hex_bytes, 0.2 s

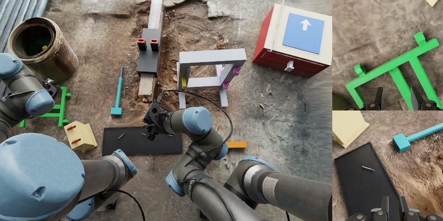R -108 712 140, -60 79 13, 41 16 90, 17. L -556 716 262, -24 97 -1, -39 -11 -92, 39. Camera 831, -4 96 27, 100 4 0

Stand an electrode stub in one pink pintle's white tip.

6C47599467737C068FCEA5F58C58E981185F4D58BC
